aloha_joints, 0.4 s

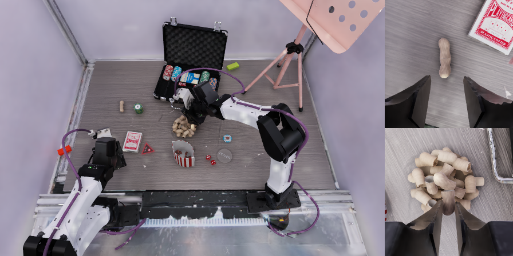R joints 33 108 72 -16 -18 -21, 360 -22 76, 33 58 -75, 87 -49 0, 18. L joints -12 47 22 -27 -17 -19, 212 297 63, 63 16 -76, 23 -97 -1, 44. Camera -154 18 955, 47 -4 -88, -10 -99 0
[-0.213, 0.822, 0.380, -0.466, -0.294, -0.338, 0.50, 0.571, 1.879, 1.252, -0.274, -0.307, -0.368, 0.20]

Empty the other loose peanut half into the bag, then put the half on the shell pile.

[-0.213, 0.822, 0.380, -0.466, -0.294, -0.338, 0.50, 0.570, 1.890, 1.248, -0.269, -0.304, -0.367, 0.17]
